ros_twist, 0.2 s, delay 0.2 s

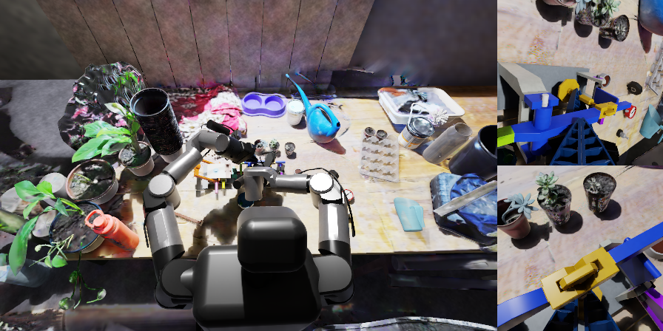R 525 -97 70, 63 -32 -71, -47 -88 -1, 5. L 529 -30 156, 18 -62 -77, 20 -74 64, 0. Camera -89 27 1154, 51 -2 -86, -3 -100 1

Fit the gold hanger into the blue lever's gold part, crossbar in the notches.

right_twist: {linear: {x: 0.000, y: 0.000, z: -0.003}, angular: {x: 0.00, y: 0.00, z: 0.00}}
right_gripper: {position: 0.000}
left_twist: {linear: {x: 0.000, y: 0.002, z: -0.002}, angular: {x: 0.00, y: 0.00, z: 0.00}}
left_gripper: {position: 0.000}
